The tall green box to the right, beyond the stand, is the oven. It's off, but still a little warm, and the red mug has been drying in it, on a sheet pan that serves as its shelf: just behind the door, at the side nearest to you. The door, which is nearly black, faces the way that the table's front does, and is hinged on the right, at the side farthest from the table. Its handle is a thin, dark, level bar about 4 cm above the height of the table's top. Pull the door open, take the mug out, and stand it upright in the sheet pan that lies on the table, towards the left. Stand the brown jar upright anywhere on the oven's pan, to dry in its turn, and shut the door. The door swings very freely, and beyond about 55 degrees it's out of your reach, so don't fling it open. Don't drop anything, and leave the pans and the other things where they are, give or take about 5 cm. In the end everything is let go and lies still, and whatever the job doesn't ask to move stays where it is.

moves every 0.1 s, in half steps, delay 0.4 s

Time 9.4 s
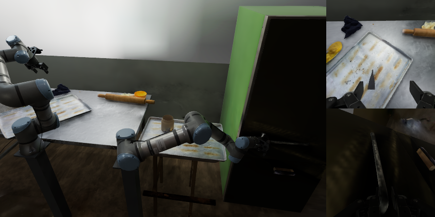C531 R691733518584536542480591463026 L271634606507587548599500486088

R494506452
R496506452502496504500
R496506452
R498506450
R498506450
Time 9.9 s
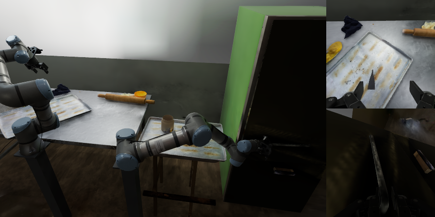C531 R691733510583536543479591464026 L271634606507587548599500486088

R498506450502496502500
R498506454
R500506454
R500506454502496504500
R502506454
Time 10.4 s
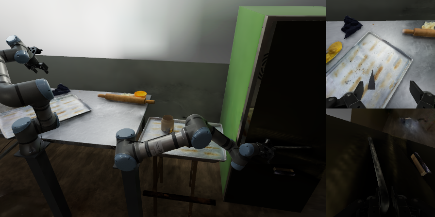C531 R690733503582536545479591465026 L271634606507587548599500486088

R502506452
R501506450
R503506449502498502500
R503506449
R502506454502498504500
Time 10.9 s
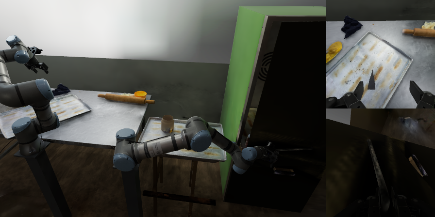C531 R690733497581536546479591465026 L271634606507587548599500486088

R504506453
R504506453500496504500
R506506453
R506506451
R508506451502496502500
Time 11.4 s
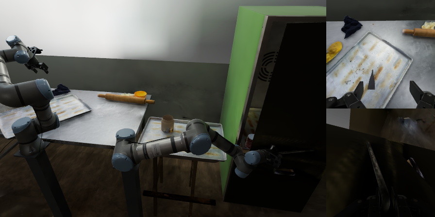C531 R691733489580537547478592466026 L271634606507587548599500486088

R508506451
R508506451
R506508453502498504500
R505506461
R503506470
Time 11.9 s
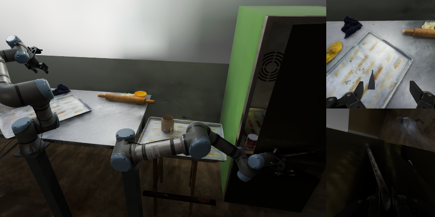C531 R692733482579537549478591466026 L271634606507587548599500486088

R502500480
R501492488
R499492494500498500521
R500492498500500500521
R500492498500500500521
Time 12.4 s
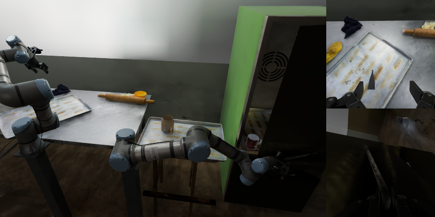C531 R693733476578537550477592467026 L271634606507587548599500486088

R500494498500500500521
R500494500500500500512
R500494500
R500494500
R500496500
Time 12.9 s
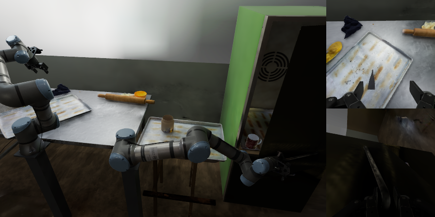C531 R693733475578538550477591467034 L271634606507587548599500486088

hold
hold
hold
hold
R479476466
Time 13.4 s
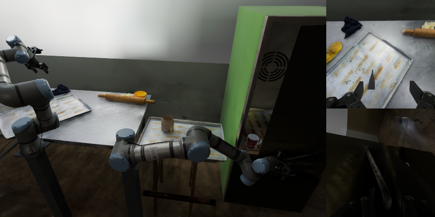C531 R693732475578538550477591467046 L271634606507587548599500486088

R460450431
R426428416494496497490
R400410411487492493490
R378404417477484488490
R366400422466476483490
R394424443471480487500
R391424446467476485500
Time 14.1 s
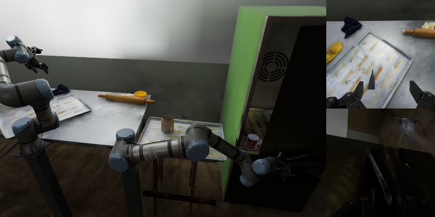C531 R690728470578538550477591466046 L271634606507587548599500486088

R387422446462474483500
R373414445456472480500
R361406446452468478500
R350402457450468478500
R383426472462474483500
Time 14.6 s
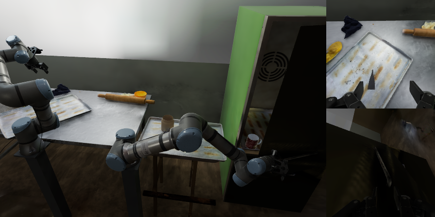C531 R672714457575540552488586451036 L271634606507587548599500486088

R380426483462474483500
R378424503460474482500
R367416520456470480500
R370408550452468478500
R376404575450468478500
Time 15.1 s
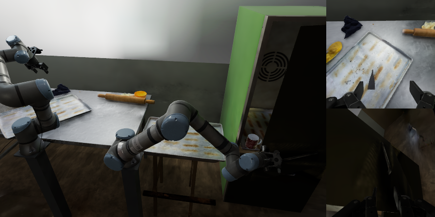C531 R652700450571545554505573432036 L271634606507587548599500486088

R401402607450466478500
R423402629448466477500
R449402643448466477500
R467402652448466477500
R481426618460474483500
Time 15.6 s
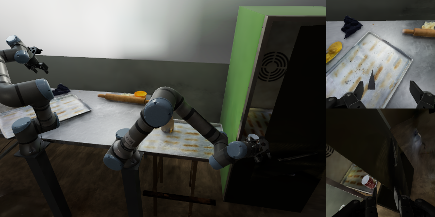C531 R634687455568550553523554419036 L271634606507587548599500486088

R491426621460474483500
R497424625460472483500
R500416639456470480500
R504406650452468478500
R505424618462474483500
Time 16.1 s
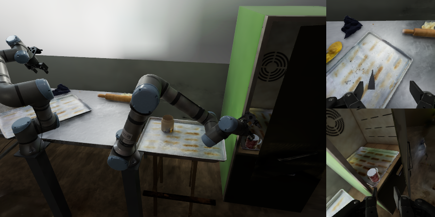C531 R626672475565556551542528414036 L271634606507587548599500486088

R503448582473482488500
R502470548485490493500
R500484524492494497500
R501492512
R501496506
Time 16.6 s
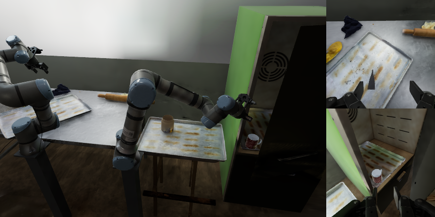C531 R626661494564561547556505417036 L271634606507587548599500486088

R500498504
hold
hold
hold
hold
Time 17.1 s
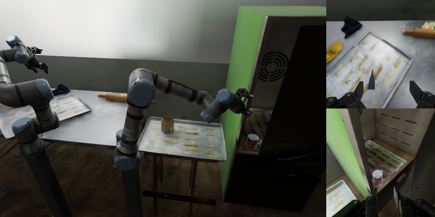C531 R626658498563562546559500419036 L271634606507587548599500486088

hold
R517512507500500502500
R557542529499494508500
R608586557497486514500
R644630583496480520500
R655656594494476523500
R634646584496478520500
R594610562497484514500
R556572539497490510500
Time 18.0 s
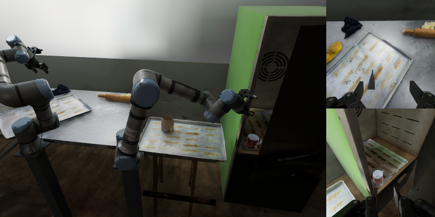C531 R632662501561564548561501421036 L271634606507587548599500486088

R528540522499494506500
R513522511
R505512506
R502508504
R500504502
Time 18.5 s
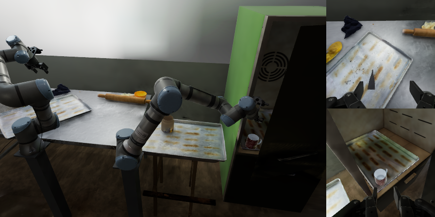C531 R650680512550570551568505427036 L271634606507587548599500486088

hold
hold
R513510507
R546536524502500496500
R593580552503502492500
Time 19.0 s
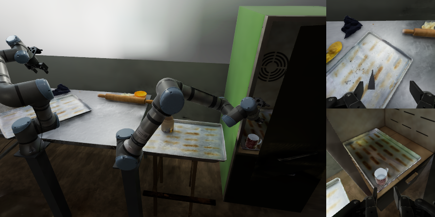C531 R651682513548570552569506428036 L271634606507587548599500486088

R638634582505502486500
R669688611506502481500
R637660594507502485500
R634692606507502483500
R619714612509502483500
R588674588507502487500
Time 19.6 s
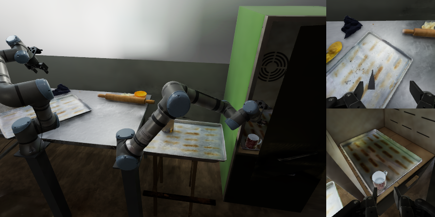C531 R661690519550569552569505428036 L271634606507587548599500486088

R576688590507502485500
R558676581507502487500
R542650566507502489500
R526608548505500491500
R514566527
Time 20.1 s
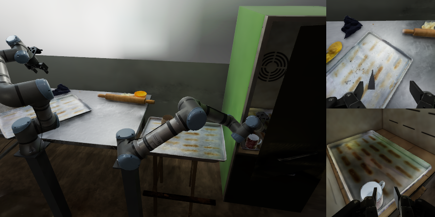C531 R680719535556562554569502427036 L271634606507587548599500486088

R507534513
R505516506
R502506502
hold
hold
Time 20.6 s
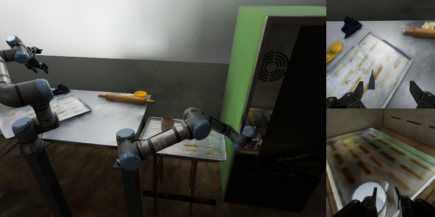C531 R686739544559558556569500427036 L271634606507587548599500486088

hold
hold
hold
hold
hold
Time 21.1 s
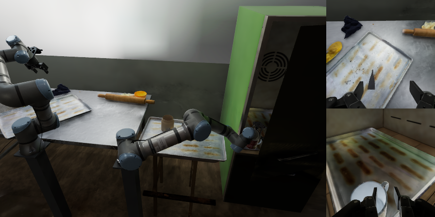C531 R687741544560557556569500427036 L271634606507587548599500486088

R500496500
R500496500
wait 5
R504512502
R507524505
R511534507
R511546511
R511550513
R511552513
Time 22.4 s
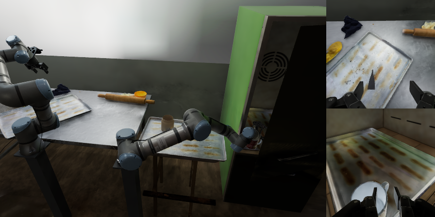C531 R687741544560557556569500427036 L271634606507587548599500486088

R511548513
R509542511
R507536509
R505526506500500502464
R502520504500500502464
